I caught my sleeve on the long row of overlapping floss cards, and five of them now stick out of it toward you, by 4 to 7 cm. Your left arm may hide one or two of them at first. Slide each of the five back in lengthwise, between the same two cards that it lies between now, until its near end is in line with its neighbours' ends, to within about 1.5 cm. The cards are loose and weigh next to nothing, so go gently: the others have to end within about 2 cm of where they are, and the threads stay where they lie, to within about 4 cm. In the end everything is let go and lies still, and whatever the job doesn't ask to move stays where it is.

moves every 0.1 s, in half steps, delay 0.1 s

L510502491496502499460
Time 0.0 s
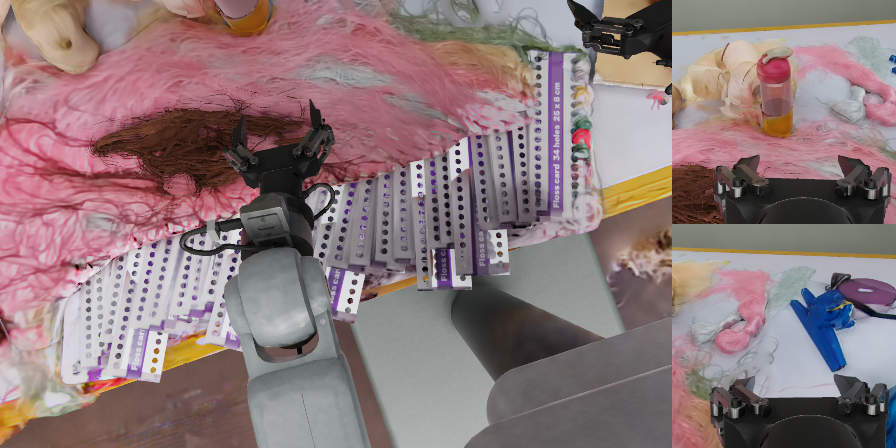C584 R564677333465558573589497545090e627627192 L464677298485558580598499519089e496629152

L518504481492504499460
L540508464482510495460e462482477
L556512449477514493460e414470469
L575514433471518493460
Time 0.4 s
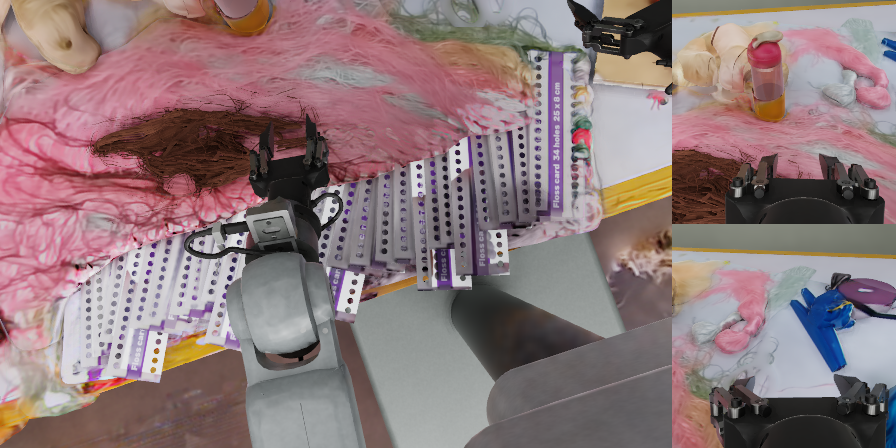C584 R564677333465558573589497545090e627627192 L469679292490565575599498515042e488625151

L589520419464520493464
L600526403455526493480e238392566
L606528397453528493495e297406597
L598524403456528492500e357432608
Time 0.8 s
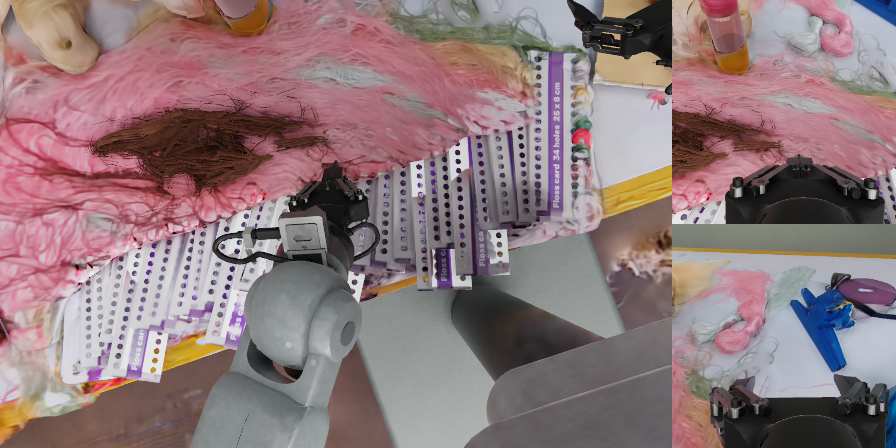C584 R564677333465558573589497545090e627627192 L485684278503582557600493504000e449611154

L592522411461524491500
L587522420464522493500
L589526419462524492500e454488613
L583528419462524492500e467494618
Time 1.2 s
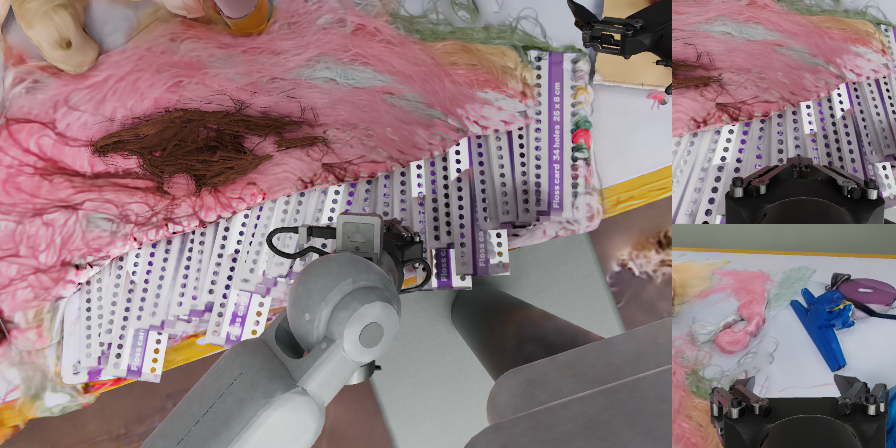C584 R564677333465558573589497545090e627627192 L505689259517594529598485492000e431604175

L578530421464522493500
L582534420462520492500
L583536419462520492500e512518618
L564532435470518495500
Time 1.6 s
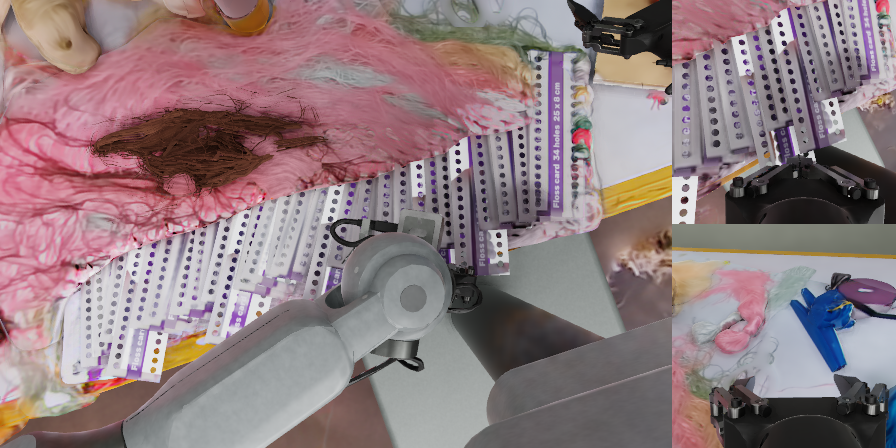C584 R564677333465558573589497545090e627627192 L523696242527596499595474483000e428605196

L549530446474516496500
L533520465482510497500e513502565
L517514483492506499500e505492553
L503508493
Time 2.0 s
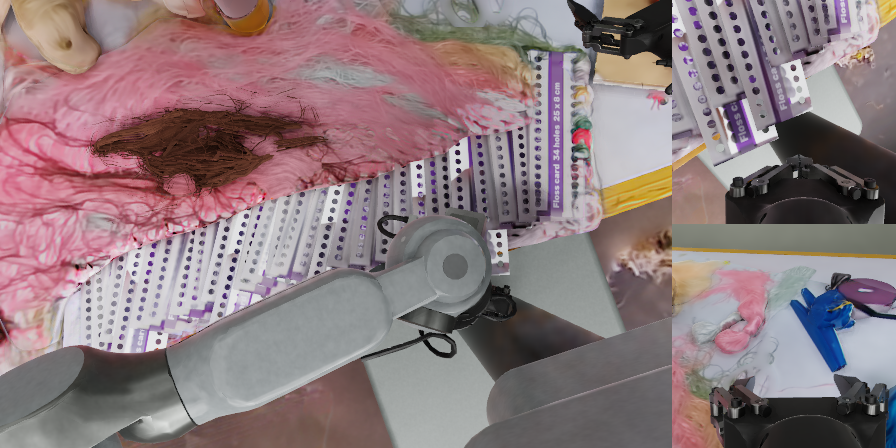C584 R564677333465558573589497545090e627627192 L533700232529594481592467479000e432608212

L501504496
hold
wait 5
L500512506
L499524513
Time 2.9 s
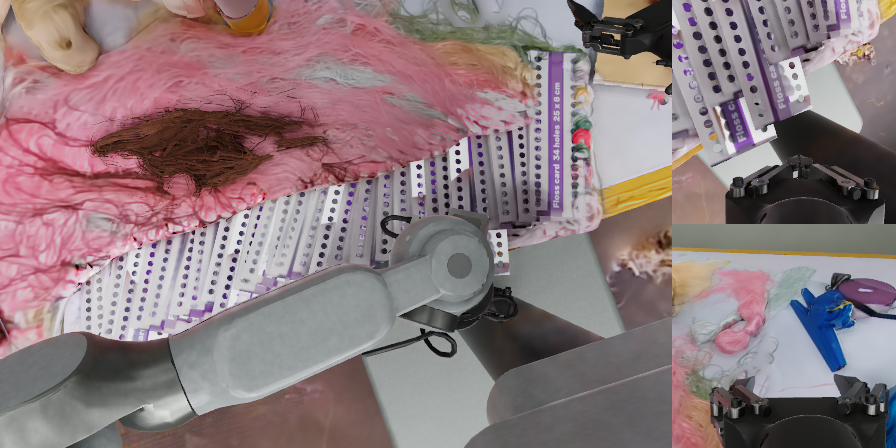C584 R564677333465558573589497545090e627627192 L534701231529594480592467479000e432607215

L496534516e506494539
L497534514e505488547
L492524521
L496514522
